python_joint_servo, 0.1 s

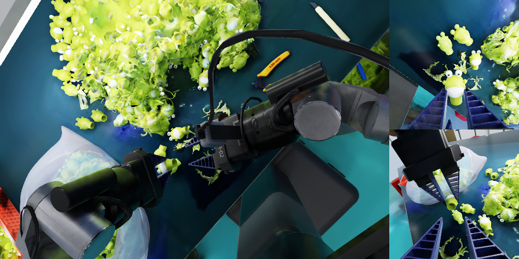R joints 22 -43 14 -127 -95 38 -145, 242 -72 152, 44 84 -32, 77 -54 -35, 39. L joints -61 35 -55 -108 72 89 -48, 271 -7 131, -10 -19 -98, 86 -52 1, 27. Camera 211 -233 763, 10 18 -98, -76 -62 -19
right.servo_j([0.379, -0.751, 0.240, -2.222, -1.664, 0.671, -2.522])
right.gripper.move(0.039)
left.servo_j([-1.057, 0.605, -0.954, -1.887, 1.249, 1.560, -0.830])
left.gripper.move(0.027)

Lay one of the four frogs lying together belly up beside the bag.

right.servo_j([0.556, -0.846, 0.051, -2.285, -1.870, 0.736, -2.533])
right.gripper.move(0.040)
left.servo_j([-1.009, 0.692, -1.015, -2.035, 1.215, 1.553, -0.660])
left.gripper.move(0.016)
